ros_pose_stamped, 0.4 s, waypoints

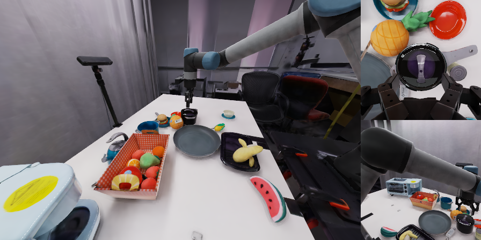R 693 -243 146, -1 1 -100, 1 -100 -1, 70. Camera 532 434 427, 27 -82 -50, -95 -31 0
pose: {position: {x: 0.6930, y: -0.2429, z: 0.1464}, orientation: {x: -1.000, y: -0.007, z: 0.003, w: 0.003}}
gripper: {position: 0.0701}

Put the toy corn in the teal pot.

pose: {position: {x: 0.5833, y: -0.2351, z: 0.1249}, orientation: {x: -0.974, y: -0.226, z: 0.000, w: 0.004}}
